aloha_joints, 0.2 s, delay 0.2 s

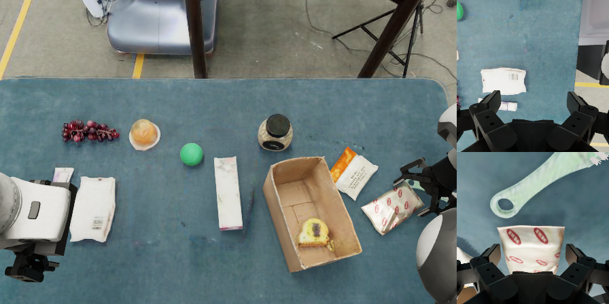R joints -15 45 -20 -95 27 106 -35, 496 -501 28, -26 43 -86, -85 -53 0, 85. L joints 1 -42 1 -153 1 112 45, 326 259 314, 0 0 -100, -100 -1 0, 85. Camera 240 -28 888, 40 1 -92, 3 -100 0
[0.010, -0.727, 0.013, -2.678, 0.011, 1.947, 0.790, 1.00, -0.267, 0.780, -0.346, -1.657, 0.480, 1.854, -0.612, 1.00]

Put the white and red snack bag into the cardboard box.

[0.010, -0.727, 0.013, -2.678, 0.011, 1.947, 0.790, 1.00, -0.266, 0.796, -0.340, -1.658, 0.483, 1.878, -0.612, 0.84]
